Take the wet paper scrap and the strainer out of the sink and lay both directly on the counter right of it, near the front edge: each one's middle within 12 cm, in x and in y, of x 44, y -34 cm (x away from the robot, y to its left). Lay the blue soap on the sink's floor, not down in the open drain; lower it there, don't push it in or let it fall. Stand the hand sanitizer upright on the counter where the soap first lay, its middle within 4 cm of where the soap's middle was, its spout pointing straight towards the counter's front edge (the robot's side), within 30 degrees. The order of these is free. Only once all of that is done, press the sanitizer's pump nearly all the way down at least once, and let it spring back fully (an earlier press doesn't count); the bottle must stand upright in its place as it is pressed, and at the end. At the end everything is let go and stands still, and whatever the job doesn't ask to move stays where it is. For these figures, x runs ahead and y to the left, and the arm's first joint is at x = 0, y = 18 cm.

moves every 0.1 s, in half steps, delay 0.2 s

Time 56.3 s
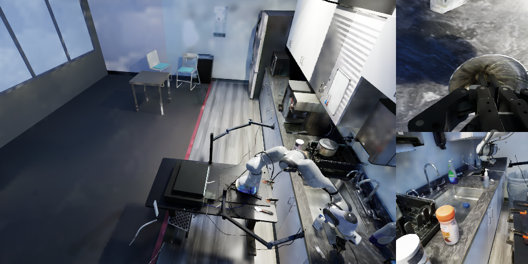C537 R739866399516599497516501599010e668753493

R515520493500500490491
R513516494500500490491
R513514494500500490491
R515516496500500490491
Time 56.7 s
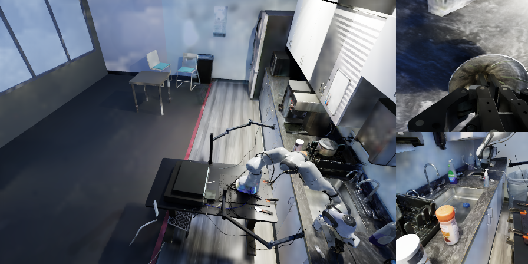C537 R739870398517599497516501599010e670755491

R513518497501500492491
R513516497501498492491
R515510496501498492491
R515504496500500490491
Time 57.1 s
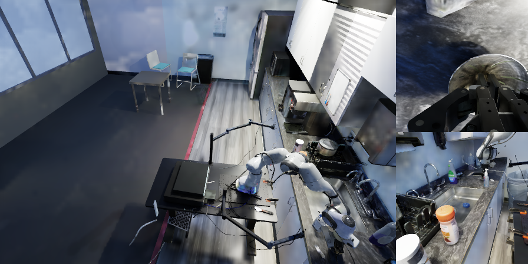C537 R739872399516599497516500599010e670756491

R515500496500500490491
R513500497500500490491
R513500497500500490521
R509500498499500493521
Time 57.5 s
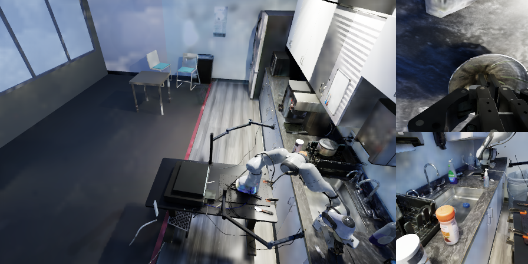C537 R740873398517598497515500599010e670757490

R504502499499500496520
R501502502500500497510
hold
R498502504
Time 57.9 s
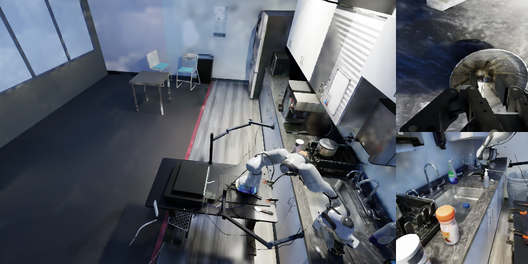C537 R741873397521598497516500599030e670757490

R497502503
R497500503
R497500503
hold
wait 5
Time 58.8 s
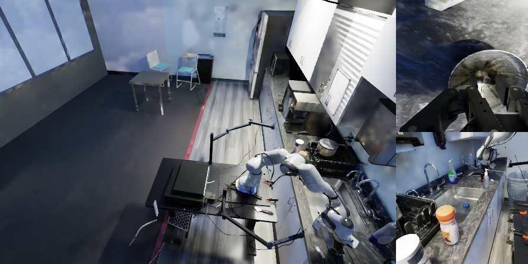C537 R741873398521598497516500599030e669757490

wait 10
R498478501501504504500
R498456501501508504500
R496420508504516507505
R493390516507524512505
R488368530509530514514
R485358538508532516510
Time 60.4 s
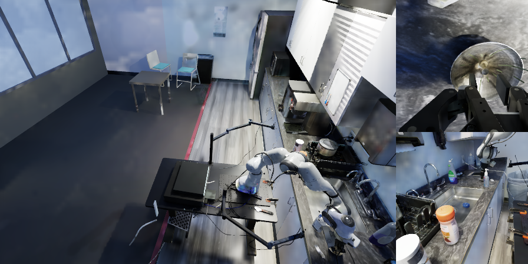C537 R741862399520598497522498598036e668752494

R481358544507534518517
R477364547505534519510
R470378564506536521516
R464392579505538522508
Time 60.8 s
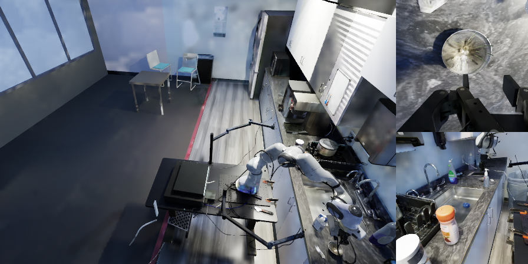C537 R740843404516599498534496594055e665745501

R460426590504536520508
R458454597502534519500
R456476595501530517500
R456492588503528516500
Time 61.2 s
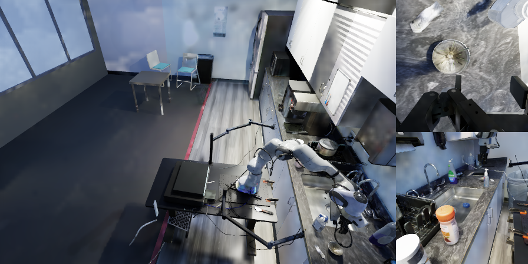C537 R737829416510600500549496587066e660737509

R458498575501524514500
R461500563500520513500
R467498551499516511500
R472498538498514510500
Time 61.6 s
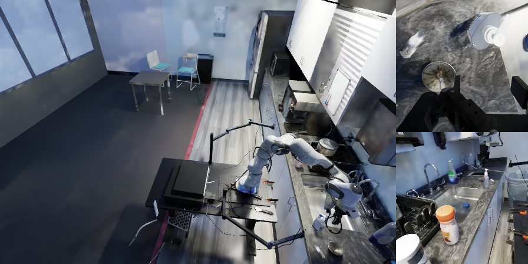C537 R733828429505600502558496581066e655732517

R479496522496512508500
R484496515494510508500
R486496511494510508500
R489496512494510508500
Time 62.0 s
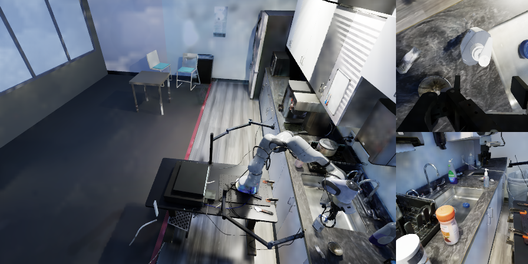C537 R730828434503600502561496579066e652730520

R490496510495510507500
R492494509495510507500
R491494508494510505500
R493494501494508505500
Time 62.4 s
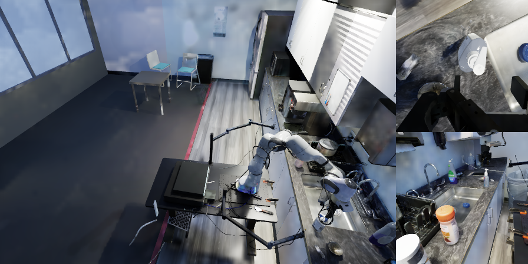C537 R729829438502600503563497578066e650729522

R495494497494506505500
R496494493494506505500
R498494488494506505500
R498494488494506505500
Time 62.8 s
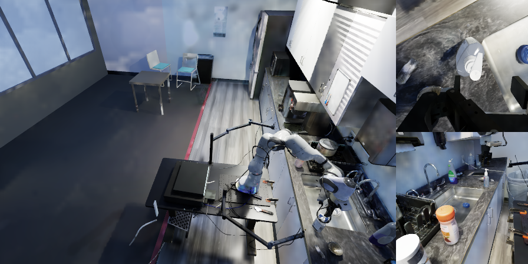C537 R728829439502600503563497577066e649729522

R498494488494506505500
R502494490494504505500
R504496492
R504496492
